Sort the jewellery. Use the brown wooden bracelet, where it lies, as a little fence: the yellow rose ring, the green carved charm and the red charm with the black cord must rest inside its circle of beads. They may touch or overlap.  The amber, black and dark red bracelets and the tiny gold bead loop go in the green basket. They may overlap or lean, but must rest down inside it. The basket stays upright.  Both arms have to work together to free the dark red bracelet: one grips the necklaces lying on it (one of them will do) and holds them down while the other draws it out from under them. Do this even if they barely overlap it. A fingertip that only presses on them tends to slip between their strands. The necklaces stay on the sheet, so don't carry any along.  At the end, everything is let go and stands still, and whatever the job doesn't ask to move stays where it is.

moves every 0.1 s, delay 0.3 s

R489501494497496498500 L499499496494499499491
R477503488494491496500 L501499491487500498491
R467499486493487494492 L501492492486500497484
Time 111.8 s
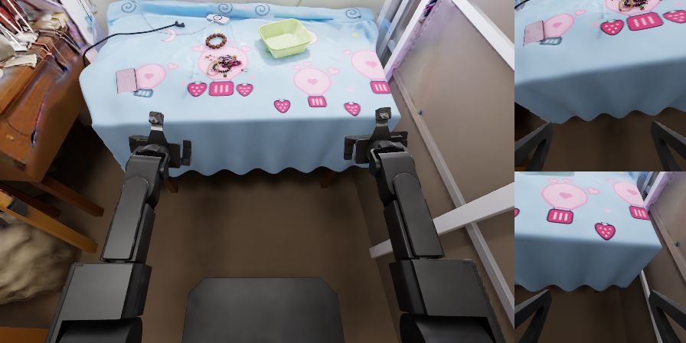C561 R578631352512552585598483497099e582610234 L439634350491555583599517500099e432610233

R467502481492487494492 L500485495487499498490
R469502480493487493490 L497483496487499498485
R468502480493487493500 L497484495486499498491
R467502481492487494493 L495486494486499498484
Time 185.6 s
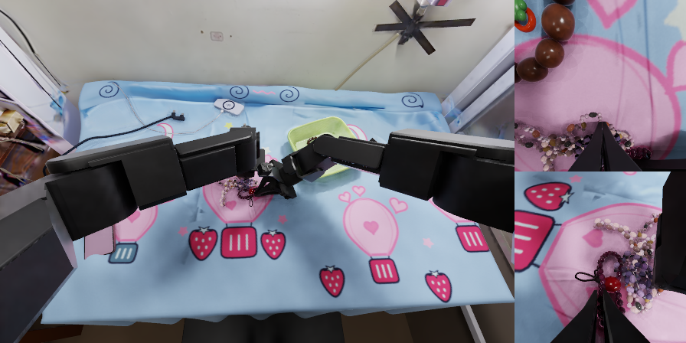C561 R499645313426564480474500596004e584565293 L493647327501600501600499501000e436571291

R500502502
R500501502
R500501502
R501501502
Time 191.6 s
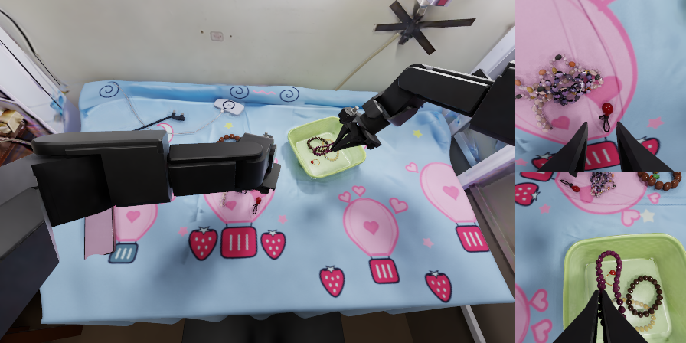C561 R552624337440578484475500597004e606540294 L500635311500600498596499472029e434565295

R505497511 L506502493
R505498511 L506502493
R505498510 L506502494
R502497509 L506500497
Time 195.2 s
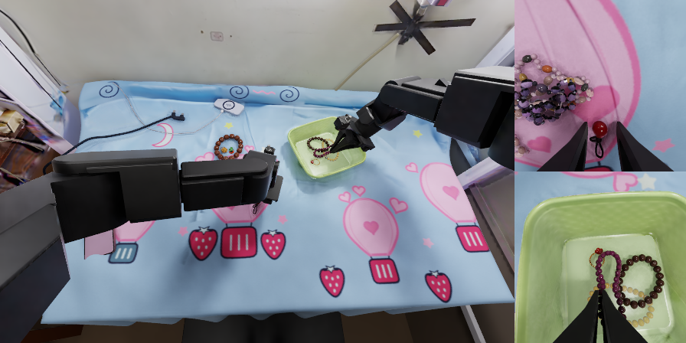C561 R555637344443581487474498597004e594545300 L502645310500600500597500474029e437571291

R500505495499500500512
R499503497499500500510
hold
hold
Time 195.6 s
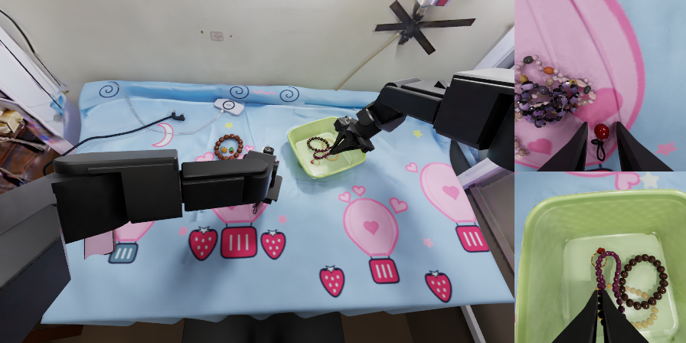C561 R555638342443581486474499597014e594545299 L502646310500600500597500475029e437572291

hold
L500500500500500500471
L500500500500500500471
L500500500500500500484
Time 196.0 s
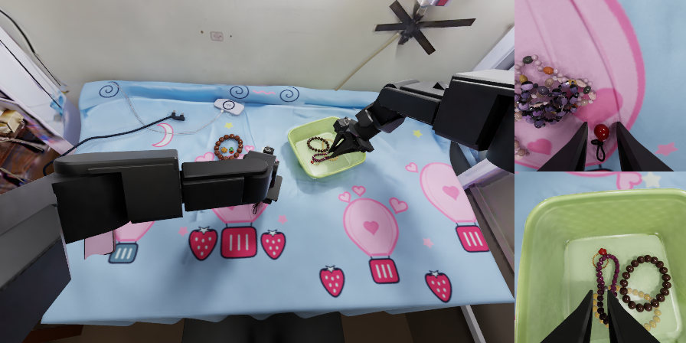C561 R555638342443581486474499597014e594545299 L502646310500600500597500475029e437572291

L500500500500500500488
L500500500500500500488
L500500500500500500488
hold
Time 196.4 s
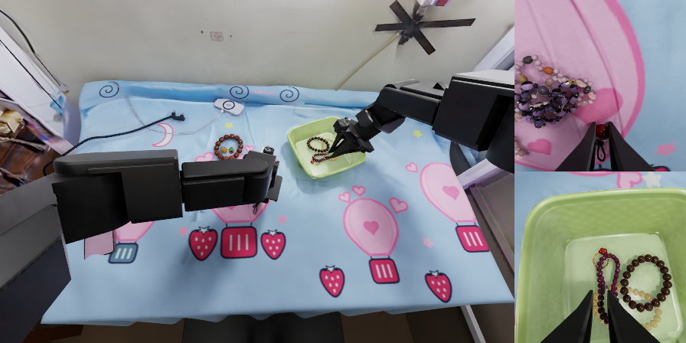C561 R555638342443581486474499597014e595545299 L502646310500600500597500475012e437571291

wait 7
R501487500 L501490503
R503475500 L503480506
R501461500501500503500 L503469510
R507454504503501502500 L502460514503502498490
R505456496503500503500 L494469522503500498490
R501463485502499503500 L486483528502498499490
R500472474501499502500 L475492535501495501490
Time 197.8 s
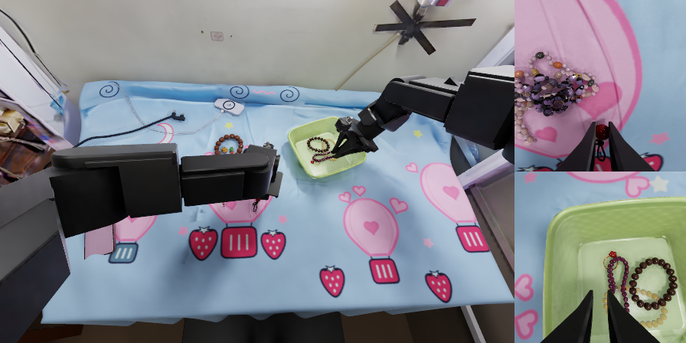C561 R557631339446582484475502597014e601542296 L503639311499600499597500476012e437568293

R500477469502499502500 L472494540501494502490
R501482468501498503500 L472494542502494502490
R501487467500498503500 L472494541502493502490
R498490483 L472495540502493502490
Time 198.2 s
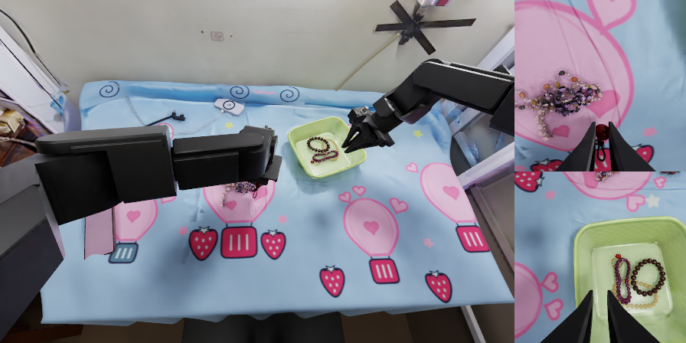C561 R558620333445583486475500597014e613537289 L500635320502600498597498477012e434564296

R497492493 L472494540502494502490
R499495500 L472493540502494501490
R499495500 L471493541502493501490
R498495500 L470493541502493502490
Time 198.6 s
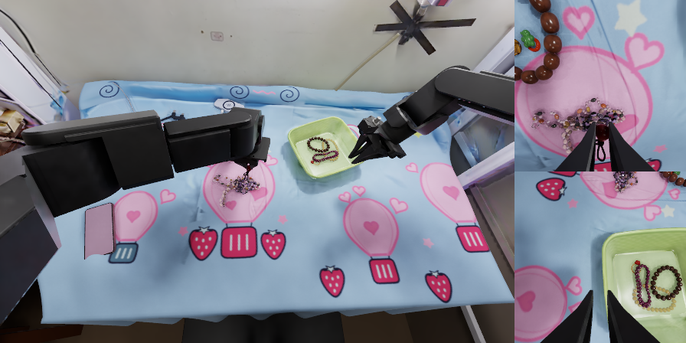C561 R559618324445582485474500596014e620537284 L494634332502600499598498482012e433560297

R498495500 L471493540502493502490
R500496501 L480493528501495502490
R502498501 L483495524501496502490
R502499501 L488496522501498500490
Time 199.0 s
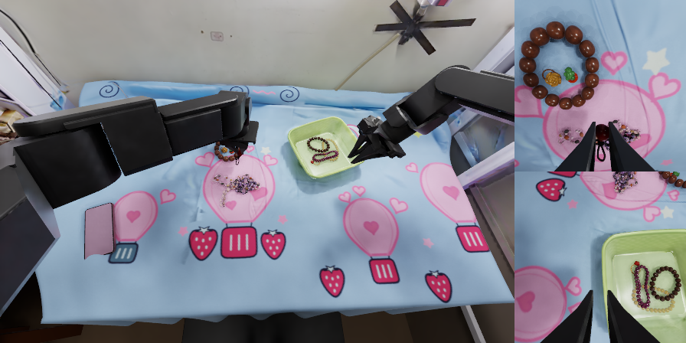C561 R558617324444581485473500596014e620536283 L486634344502600499599498488012e432557299

L489496523502497500490
L490494521502497501490
L493495517
L495496515
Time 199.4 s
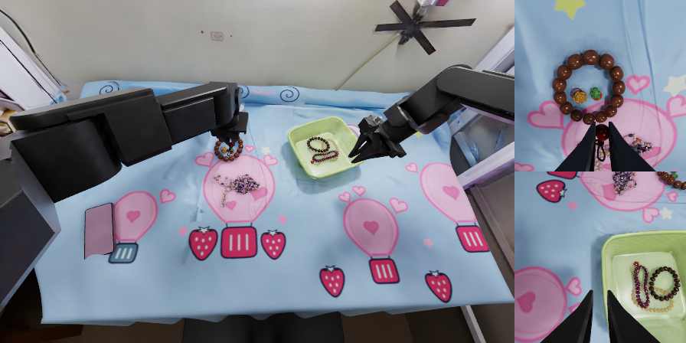C561 R558617324444581485474499596014e621536283 L480635350501600499600499492012e433556300

L496497513
L495497513
L495496513
L495496514
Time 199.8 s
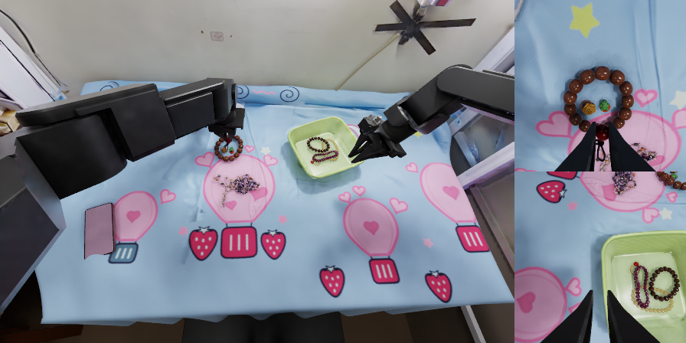C561 R558617324444581485474499596014e621536283 L479636354500600499600500493012e435555301

L497494513
L498493510
L499492508
L500492507
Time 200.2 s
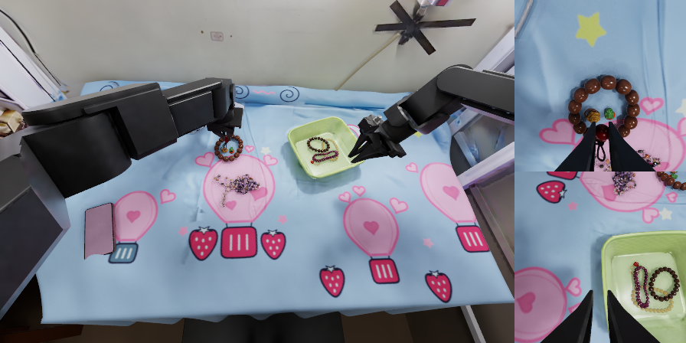C561 R558617324444581485474499596014e621536283 L477637356500600498600500494012e436555301

L500492507
L500492507
L500494506
L500497503
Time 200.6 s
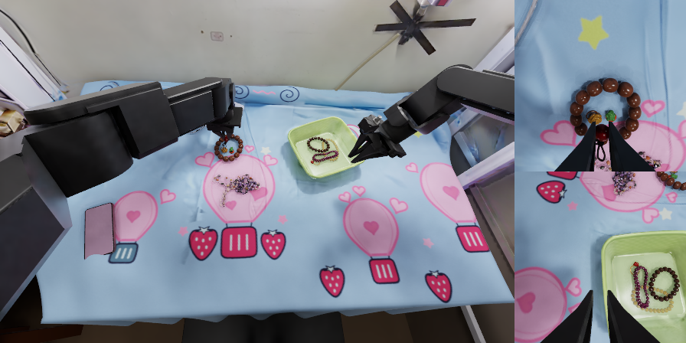C561 R558617324444581485474499596014e621536283 L477637356500600499600500494012e437555301

hold
hold
hold
L501508500
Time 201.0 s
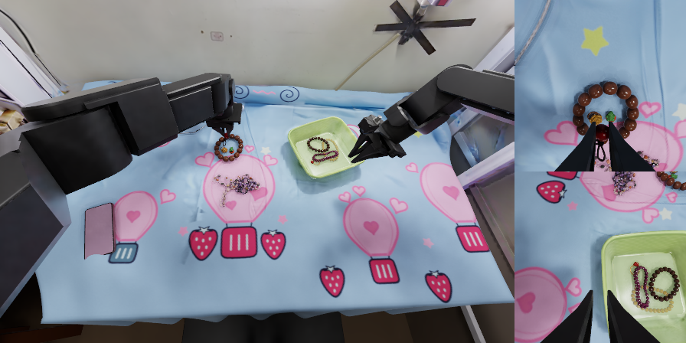C561 R558617324444581485474499596014e621536283 L477636358500600500600500494012e438554302

L503517501
L502521499
L500520496
L496521493
L495522493
L497516493
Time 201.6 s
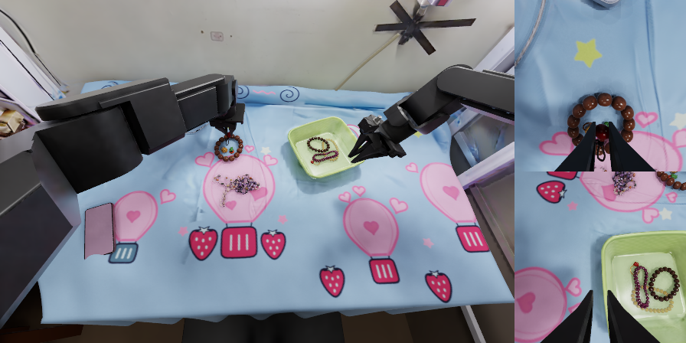C561 R558617324444581485474499596014e621536283 L479639361501600502600500493012e441555302

L498510493
L499507494
L499506494
L499506494499499500514
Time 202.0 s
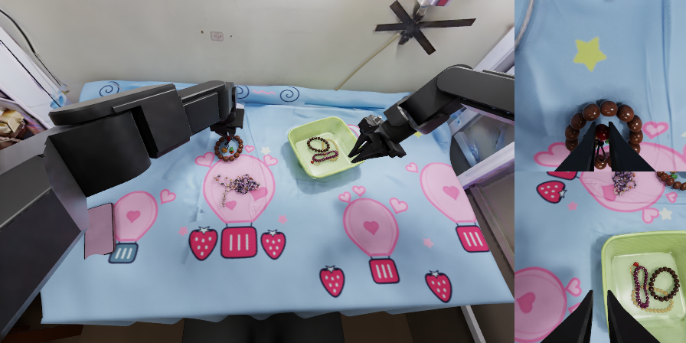C561 R558617324444581485474499596014e621536283 L478643360500600502600500493012e443556302

L499506494499499500510
L500506495499500500508
L500503497
hold
hold
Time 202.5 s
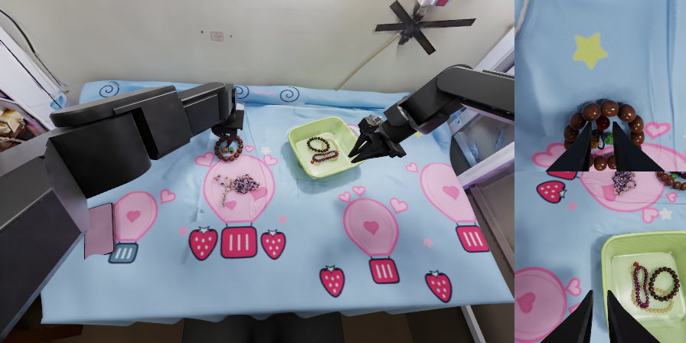C561 R558617324444581485474499596014e621536283 L478644359500600501600500494021e443557302

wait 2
L499491500
L499480501
L501469501
L496464502
L494462499503501500500
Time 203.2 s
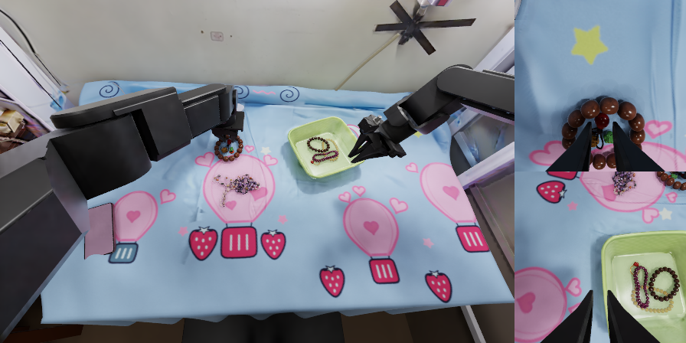C561 R558617324444581485474499596014e621536283 L479643357500600499600500494021e441556301

L496465491503502499500
L496472483502503499500
L494474481502503499500
L495477483502503500500
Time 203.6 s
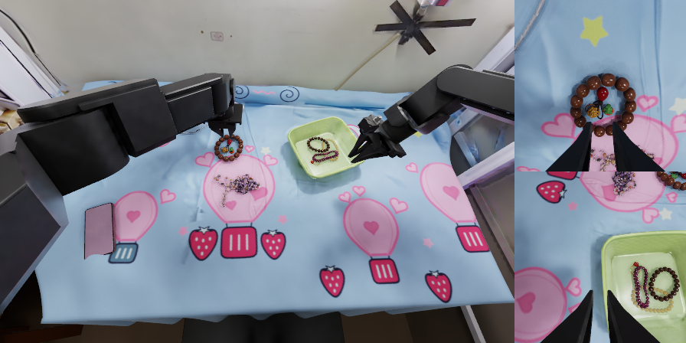C561 R558617324444581485474499596014e621536283 L477632354501600498600499496021e433554301

L496479484502503500500
L498486492
L498491500
L497494504
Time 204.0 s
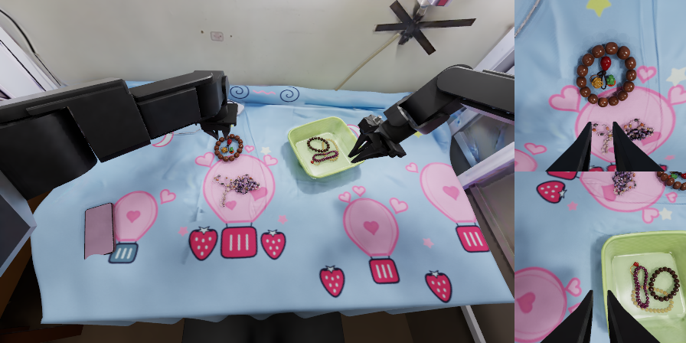C561 R558617324444581485474499596014e621536283 L475625346502600498600498495021e424552298

L496495504
L497494504
L496495504
L497495504
L497497503
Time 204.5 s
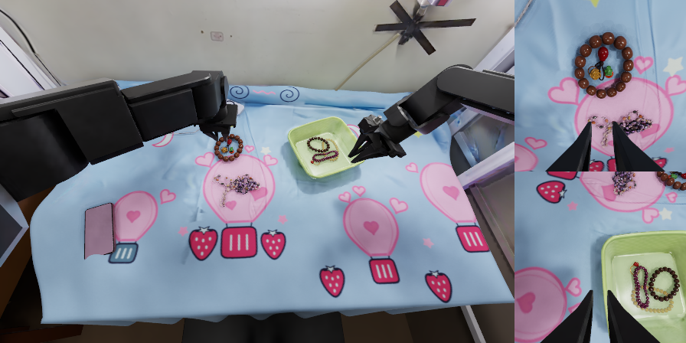C561 R558617324444581485474499596014e621536283 L476624345502600499600498494021e422551298

L499499501
hold
hold
hold
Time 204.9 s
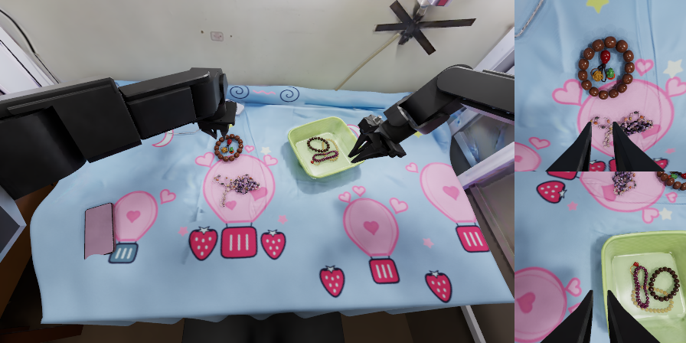C561 R558617324444581485474499596014e621536283 L475623346502600500600498494021e422551298

hold
hold
hold
hold
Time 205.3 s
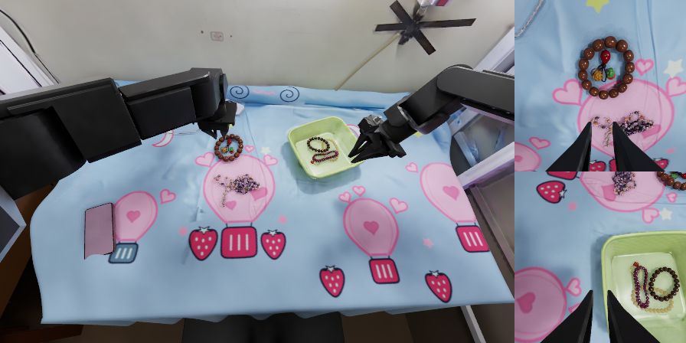C561 R558617324444581485474499596014e621536283 L475623346501600500600499494021e422551298

hold
hold
hold
hold
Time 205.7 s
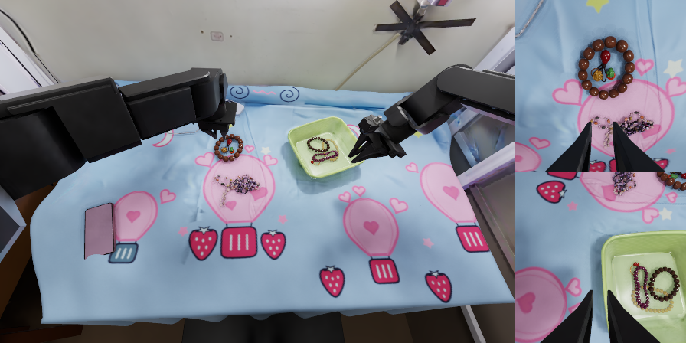C561 R558617324444581485474499596014e621536283 L475623346501600500600499494021e422551298

hold
hold
hold
hold
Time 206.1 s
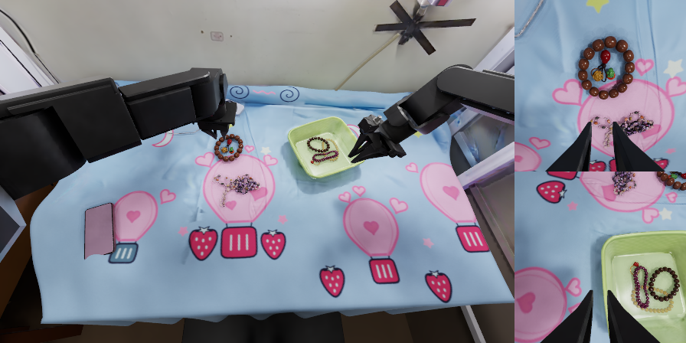C561 R558617324444581485474499596014e621536283 L475623346501600500600499494021e422551298

done
